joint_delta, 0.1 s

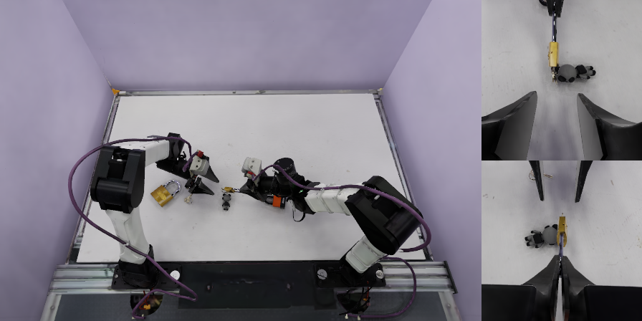R joints 39 93 35 31 -31 -15, 254 13 86, 25 89 -38, 96 -26 1, 4. L joints -10 112 66 -53 67 100, 278 110 64, -24 -89 -38, -97 26 0, 42. Camera -156 7 953, 51 1 -86, 0 -100 -2

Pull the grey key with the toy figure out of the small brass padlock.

R500500500500500500496 L481498486558503449484
